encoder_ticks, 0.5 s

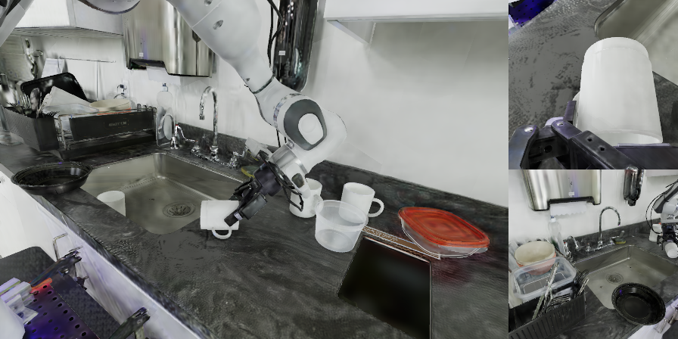R joints -14 37 -13 -99 19 86 16, 433 -135 31, -56 50 -66, 75 65 -13, 86. Camera 16 -456 360, 80 48 -37, 54 -84 8
1888,2467,1904,923,2263,3028,2229,86

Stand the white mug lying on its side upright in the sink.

1890,2465,1903,923,2260,3026,2234,42
